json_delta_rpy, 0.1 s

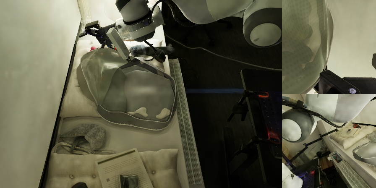R 916 -190 150, 91 17 -39, 40 0 92, 88. Camera 582 513 744, 8 -62 -78, -99 -13 0

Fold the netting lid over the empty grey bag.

{"arm": {"position": {"x": -0.5, "y": 1.9, "z": 1.4}, "rotation": {"roll": 0.3, "pitch": -0.5, "yaw": 0.6}}}
